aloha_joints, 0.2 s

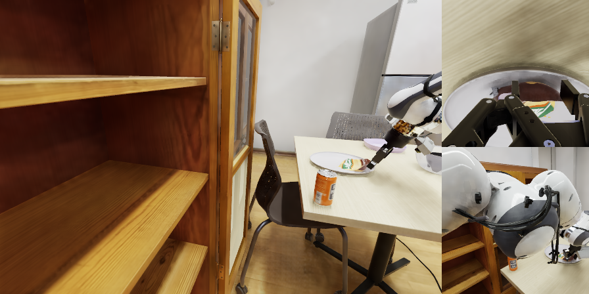R joints -59 69 31 -66 -9 140 -69, 668 -453 42, 38 16 -91, -42 91 -1, 51. Camera 94 407 385, 90 -31 -31, -32 -95 0
[-1.025, 1.209, 0.534, -1.145, -0.157, 2.437, -1.205, 0.58]

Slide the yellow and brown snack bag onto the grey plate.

[-0.997, 1.282, 0.549, -1.032, -0.144, 2.397, -1.222, 0.59]
